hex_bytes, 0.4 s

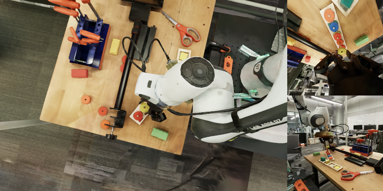R 3 714 29, -31 94 -16, 46 0 -89, 36. Camera 812, 0 100 10, 100 0 0

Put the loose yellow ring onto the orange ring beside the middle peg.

8517F78AF800800800FF6
